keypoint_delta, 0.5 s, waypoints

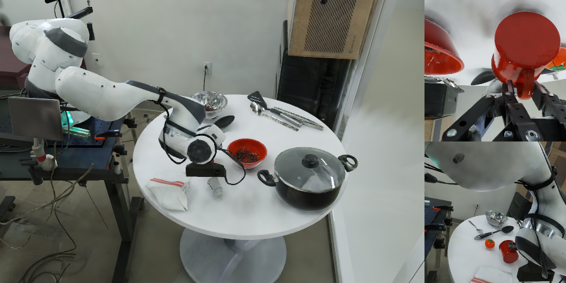R -27 823 1024, 2 58 81, -100 0 3, 25. Camera 924, 0 62 79, 100 0 0

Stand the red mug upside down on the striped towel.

R500494502473503498522503496
